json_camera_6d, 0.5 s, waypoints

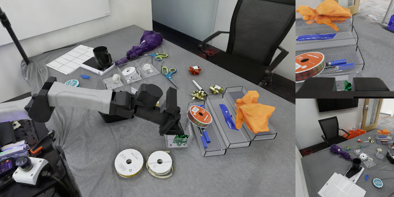R 122 127 697, 91 36 20, -10 67 -74, 3. Camera 624, -6 -74 -67
{"arm": {"position": [0.122, 0.127, 0.697], "rotation": [0.395, -0.654, -0.646, -0.099, 0.668, -0.737], "gripper": 0.003}}

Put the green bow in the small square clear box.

{"arm": {"position": [0.123, 0.115, 0.684], "rotation": [0.367, -0.665, -0.651, -0.106, 0.665, -0.739], "gripper": 0.000}}
